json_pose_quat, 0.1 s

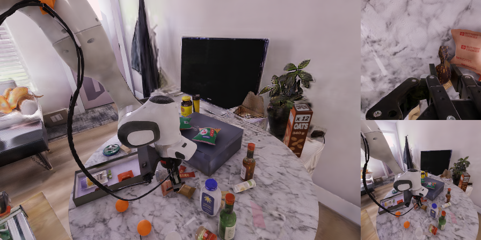R 469 -93 69, 2 -2 -100, 56 83 0, 24. Camera 150 -427 588, 66 59 -47, 64 -76 -6
{"arm": {"position": [0.469, -0.093, 0.069], "rotation": [0.015, 0.294, 0.956, -0.007], "gripper": 0.024}}

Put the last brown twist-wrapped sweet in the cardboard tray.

{"arm": {"position": [0.440, -0.013, 0.124], "rotation": [-0.001, 0.303, 0.953, 0.002], "gripper": 0.000}}
